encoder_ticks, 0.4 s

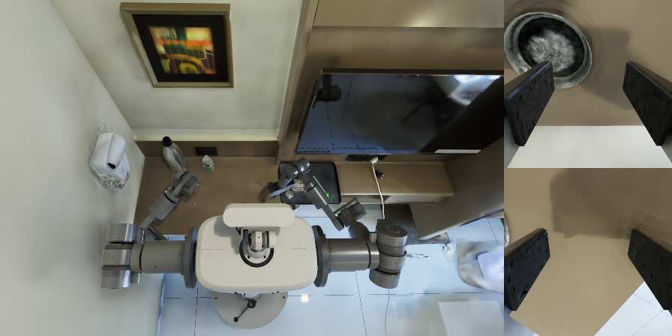R joints 133 -85 -129 -73 43 97 11, 401 -102 39, -3 26 -97, 46 -85 -24, 60. L joints -99 -83 132 -109 5 125 52, 389 414 77, 0 34 -94, -100 0 0, 52. Camera -139 33 1461, 45 -3 -89, -2 -100 2
3564,1081,586,1219,2534,3155,2173,60,921,1101,3555,805,2103,3468,2636,52

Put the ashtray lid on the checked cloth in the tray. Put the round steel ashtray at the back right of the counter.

3682,886,405,1317,2495,3230,2365,60,921,1101,3555,805,2103,3468,2636,52
